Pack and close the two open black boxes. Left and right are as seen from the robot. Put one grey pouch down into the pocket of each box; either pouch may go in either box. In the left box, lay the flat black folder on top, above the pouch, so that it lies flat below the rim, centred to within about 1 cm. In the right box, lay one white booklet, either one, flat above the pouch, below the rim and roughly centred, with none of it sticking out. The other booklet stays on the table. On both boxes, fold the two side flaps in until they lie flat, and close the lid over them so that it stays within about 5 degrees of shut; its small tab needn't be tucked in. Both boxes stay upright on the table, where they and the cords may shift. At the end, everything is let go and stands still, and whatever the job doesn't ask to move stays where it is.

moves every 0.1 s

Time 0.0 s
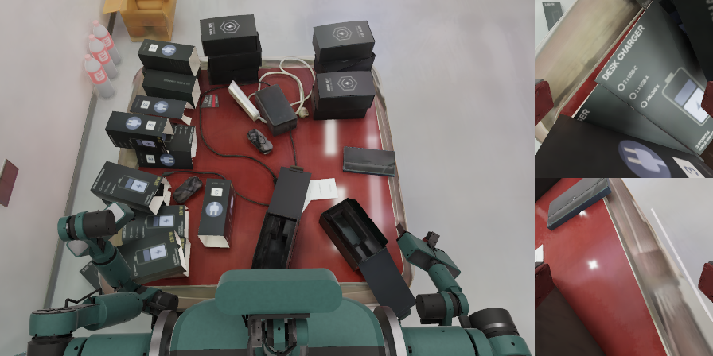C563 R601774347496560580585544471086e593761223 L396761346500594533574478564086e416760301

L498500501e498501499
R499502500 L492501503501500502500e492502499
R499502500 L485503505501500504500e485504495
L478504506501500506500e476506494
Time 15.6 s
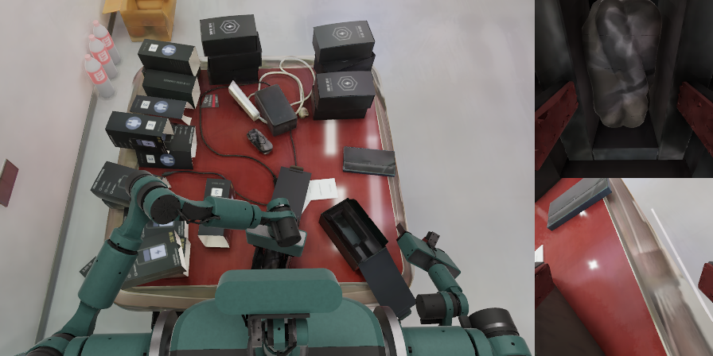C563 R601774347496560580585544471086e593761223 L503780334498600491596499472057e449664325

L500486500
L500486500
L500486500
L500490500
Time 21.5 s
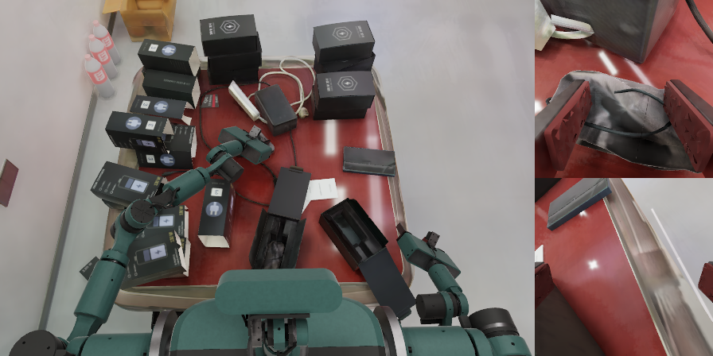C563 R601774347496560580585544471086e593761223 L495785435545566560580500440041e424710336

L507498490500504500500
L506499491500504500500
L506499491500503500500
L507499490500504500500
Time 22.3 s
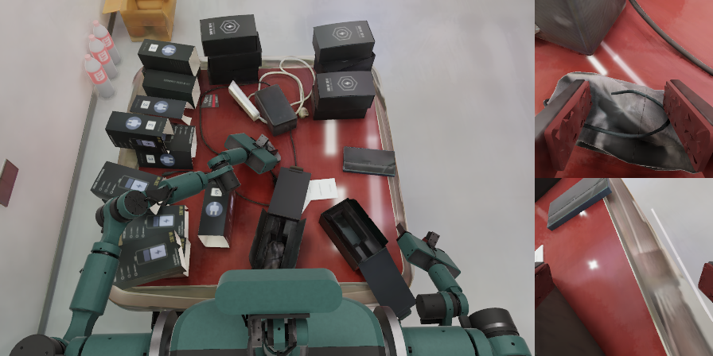C563 R601774347496560580585544471086e593761223 L501785427552565555573499432041e421703339

L507498490500504500500
L507499490500504500500
L505494494500502500536
L500487499500500500536e507477502
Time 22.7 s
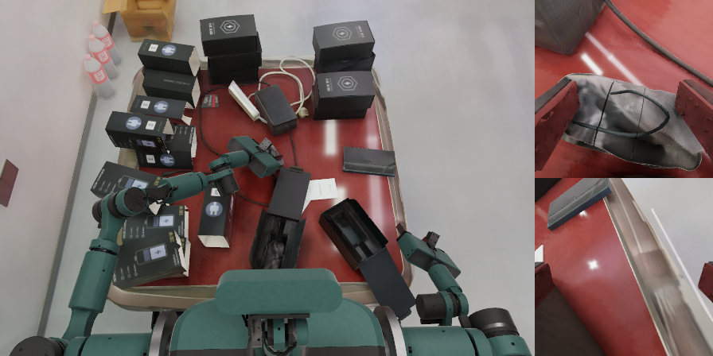C563 R601774347496560580585544471086e593761223 L504784423554566552570499429055e421699339

L499485501501500500522e508474501
L500484502
L500484501
L500486500
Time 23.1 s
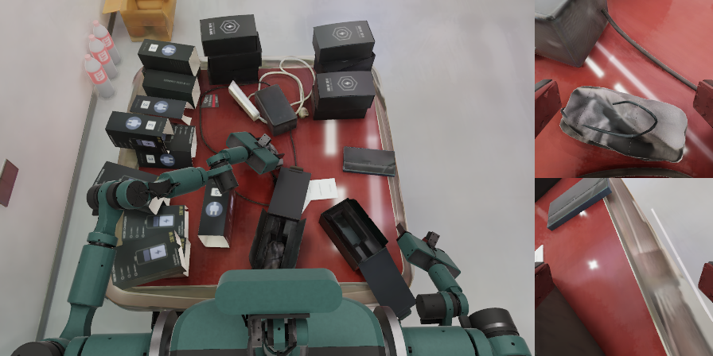C563 R601774347496560580585544471086e593761223 L503778423554566553570500429077e423689340

L499486499500502500509
L498486498500504500509
L498487497500505499500
L497488496500505500500e470519502
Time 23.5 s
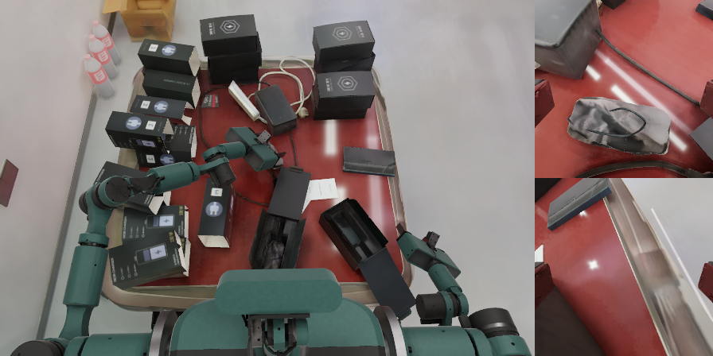C563 R601774347496560580585544471086e593761223 L503771421557565549565500424085e415690341

L497492497499503500500e480513501
L498497499
hold
hold
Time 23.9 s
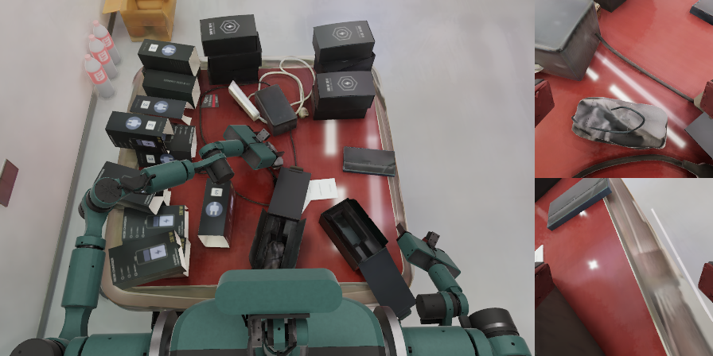C563 R601774347496560580585544471086e593761223 L502770421558566548563500423085e410693341

hold
L499497502501501500500e498499500
L497490505505503501500e496493501
L495480508510505502500e493483502
L492471510515509503500e490474501
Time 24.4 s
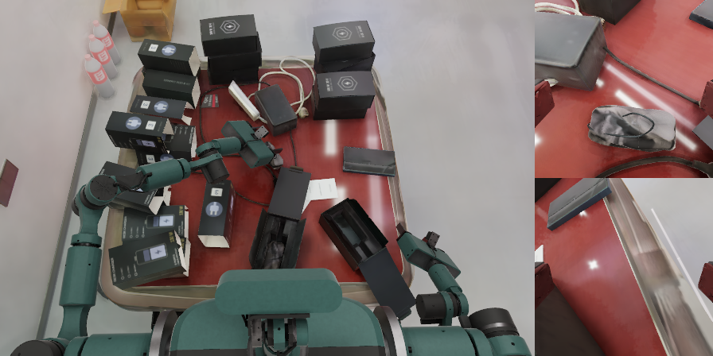C563 R601774347496560580585544471086e593761223 L501764423560562551558510419085e408688341

L489465507517513504500e488467501
L487464499516515505500e485462499
L484465489514517505500e483457496
L478469478511521506500e481454493
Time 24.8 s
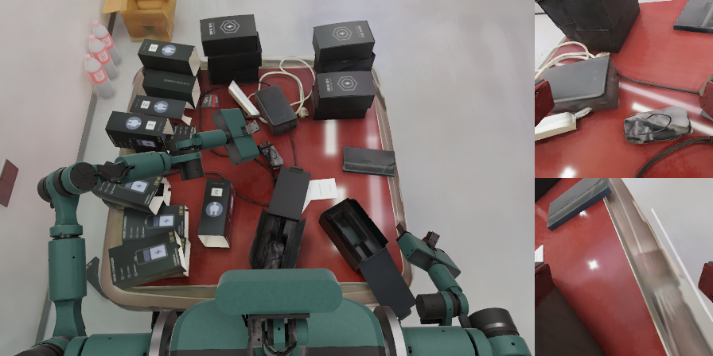C563 R601774347496560580585544471086e593761223 L495750419569555547536531412085e402671340

L472475465508523507500e477455489
L466481453503522506500e477453485
L461486441496520505500e479454482
L455488435492519505500e478456479
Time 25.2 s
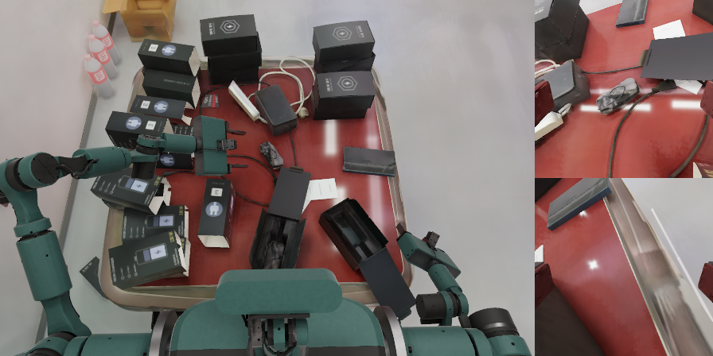C563 R601774347496560580585544471086e593761223 L480744396576561523503532405085e393653334

L455488430489517504500e479460477
L457487428487514503500e480464476
L461484429486512502500e481469476
L467483435486510501500e484475478
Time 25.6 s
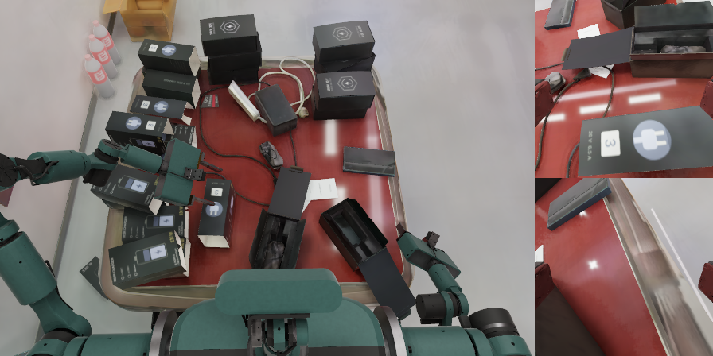C563 R601774347496560580585544471086e593761223 L463738365575565494481512402085e385639324

L475484445488508500500e487481481
L482487460491505500500e491486486
L490492477495503500500e495492491
L496497492e498497497
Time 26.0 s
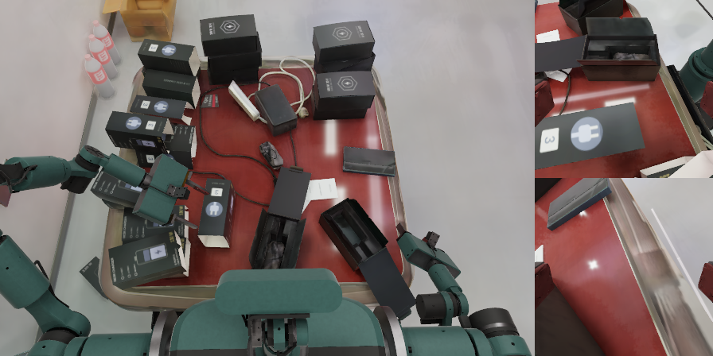C563 R601774347496560580585544471086e593761223 L457734350575564481475501403085e382633319

hold
hold
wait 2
R495498509502498499500e502503506
R481492533507494495500e507511522
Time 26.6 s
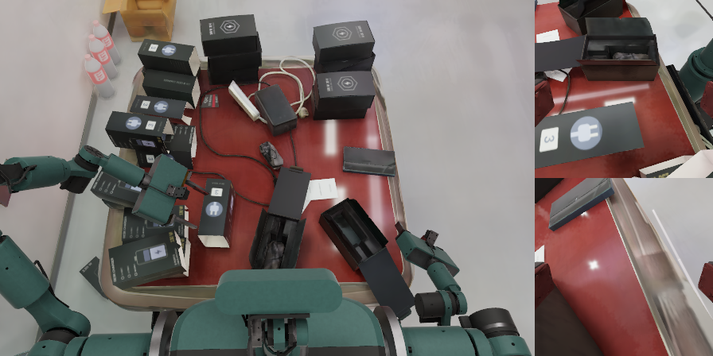C563 R600774349495560580585544472086e593761224 L456734350574564481475500403085e382633319

R464483561514490490500e514518542
R449475577520485486500e519519557
R441468580522482482500e521516565
R438465575523482481500e521510570
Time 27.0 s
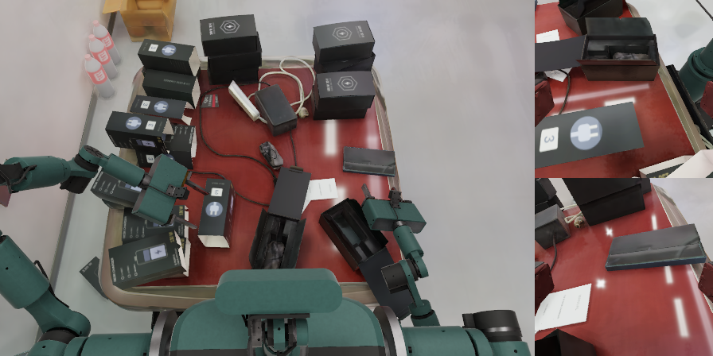C563 R575762382485535593596526506086e601769250 L456734350575564481475500403085e382633319

R443468561521484481500e520503563
R455476545517487483500e516499551
R472486526510492489500e509498532
R490495509503497496500e503499512
